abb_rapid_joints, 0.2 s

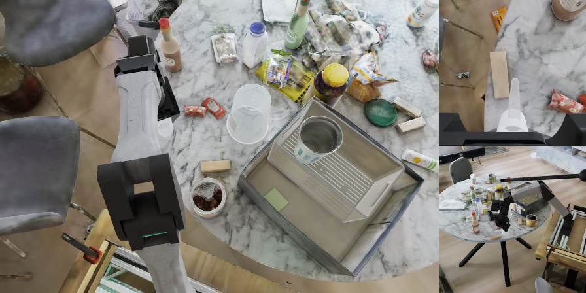R joints 33 131 113 -58 -3 -10, 386 255 50, 17 17 -97, 69 -72 0, 44. Camera 143 -5 749, 32 14 -94, 39 -92 0
MoveAbsJ [33.3,131.3,113.5,-58.2,-2.8,-10.2], vmax, fine, tool0;
g_MoveTo 44.0;

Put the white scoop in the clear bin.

MoveAbsJ [31.4,128.3,119.9,-66.4,-2.8,-9.5], vmax, fine, tool0;
g_MoveTo 40.7;
